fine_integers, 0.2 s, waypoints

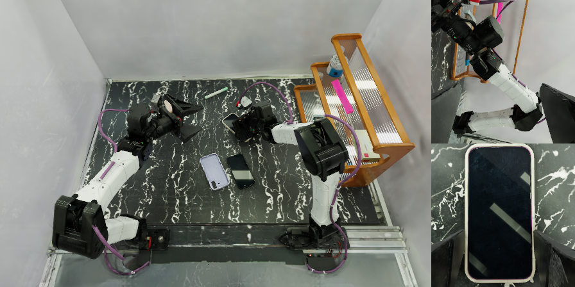R 448 -75 20, 59 51 -62, 66 -75 0, 75. L 322 92 278, 63 -75 -19, 17 -11 98, 91. Camera -183 15 958, 51 3 -86, 0 -100 -3
44794,-7546,2011,-24204,-9131,-11639,7483,32166,9167,27794,16622,6622,4553,9072

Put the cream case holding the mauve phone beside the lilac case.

44693,-7660,6856,-23662,-9034,-12815,3388,32171,9166,27819,16622,6621,4554,9120
